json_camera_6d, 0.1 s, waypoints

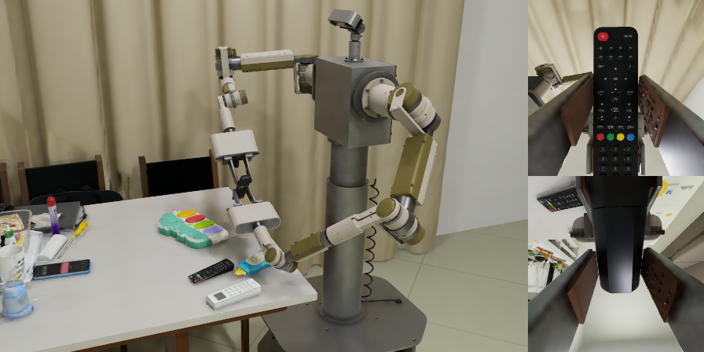R -68 10 1760, 26 88 -40, 94 -14 31, 39. L -75 57 1802, -33 -59 73, -94 13 -32, 40. Camera 871, 0 -94 -34
{"right": {"position": [-0.068, 0.010, 1.760], "rotation": [-0.222, 0.456, 0.862, 0.939, -0.139, 0.315], "gripper": 0.039}, "left": {"position": [-0.075, 0.057, 1.802], "rotation": [-0.091, 0.793, 0.602, -0.938, 0.134, -0.319], "gripper": 0.040}}

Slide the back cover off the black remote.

{"right": {"position": [-0.068, 0.009, 1.761], "rotation": [-0.221, 0.457, 0.861, 0.938, -0.140, 0.316], "gripper": 0.052}, "left": {"position": [-0.075, 0.057, 1.803], "rotation": [-0.092, 0.792, 0.603, -0.940, 0.132, -0.316], "gripper": 0.000}}
